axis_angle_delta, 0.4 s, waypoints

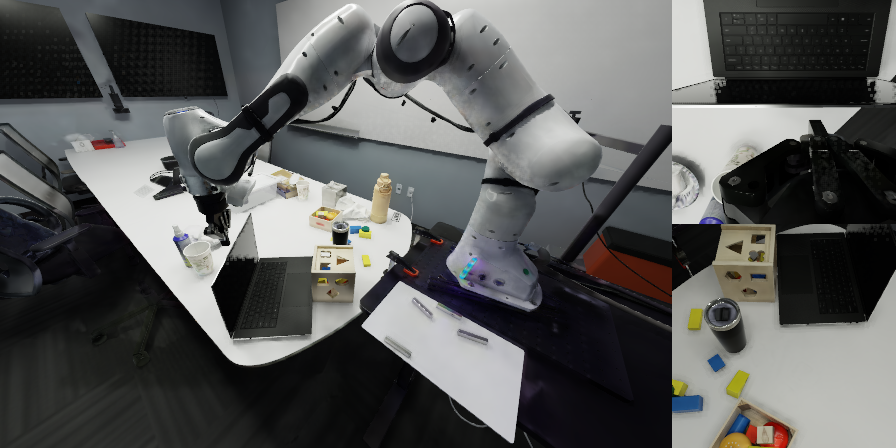R 577 444 235, 0 -1 -100, -72 70 0, 0. Camera 5 608 628, 55 -64 -54, -75 -66 2

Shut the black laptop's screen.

position: -3.4 -3.5 -2.9; rotation: -0.74 0.41 0.53 0.7
